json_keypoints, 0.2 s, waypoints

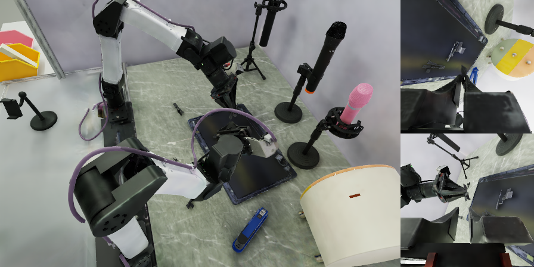R 357 -64 167, 67 73 -12, 35 -46 -82, 23. L 397 36 134, 50 -45 -74, 57 -47 68, 9. Camera 118 -482 741, 19 59 -79, 96 -29 1
{"right": {"points": [275.7, -151.6, 181.7, 349.2, -54.4, 184.6, 364.1, -74.0, 149.8]}, "left": {"points": [336.9, 89.9, 222.8, 405.4, 28.7, 144.3, 388.9, 42.4, 124.6]}}

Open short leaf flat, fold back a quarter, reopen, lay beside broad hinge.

{"right": {"points": [281.5, -136.8, 181.9, 352.4, -38.0, 189.9, 367.0, -54.5, 154.3]}, "left": {"points": [332.9, 78.2, 250.5, 405.9, 13.8, 179.6, 395.3, 21.5, 164.5]}}
